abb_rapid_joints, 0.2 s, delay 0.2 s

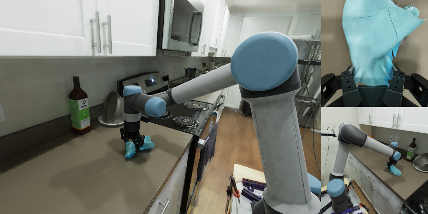R joints -192 -66 97 -121 -90 87, 622 1 27, 0 0 -100, -99 16 0, 55. Camera 253 539 480, 37 -86 -34, -91 -42 7
MoveAbsJ [-192.3,-66.4,97.2,-120.8,-90.0,87.0], vmax, fine, tool0;
g_MoveTo 55.4;

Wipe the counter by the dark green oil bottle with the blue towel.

MoveAbsJ [-195.5,-65.8,96.0,-120.5,-89.9,83.9], vmax, fine, tool0;
g_MoveTo 48.0;
